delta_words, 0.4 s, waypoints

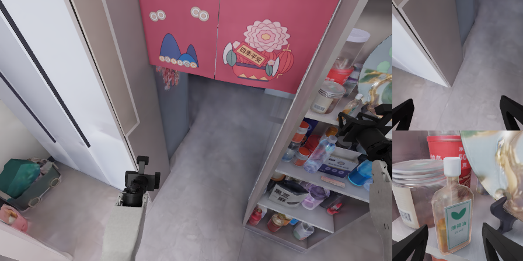R 506 421 472, 5 6 100, 100 1 -5, 57. L -216 737 444, -6 61 79, 99 12 -1, 89. Base. Camera 459, 0 72 69, 100 0 0

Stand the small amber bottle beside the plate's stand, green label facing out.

R right 4 down 3 away 2 ccw 14 tipright 1 open 1 L right 0 B500500500
